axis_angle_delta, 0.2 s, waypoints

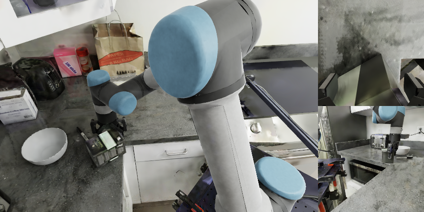R 576 85 51, -6 5 -100, -72 -70 1, 75. Camera 77 386 723, 46 -58 -67, -78 -62 0

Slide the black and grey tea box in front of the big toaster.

position: -0.9 2.3 0.0
